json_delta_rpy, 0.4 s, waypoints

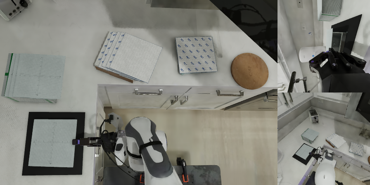R 319 377 93, 2 98 -20, 0 -20 -98, 3. Camera 299 193 990, 23 -7 -97, -2 -100 6

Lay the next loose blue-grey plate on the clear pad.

{"arm": {"position": {"x": 1.8, "y": 10.7, "z": -36.9}, "rotation": {"roll": -6.7, "pitch": 0.3, "yaw": 1.2}, "grip": 0.02}}
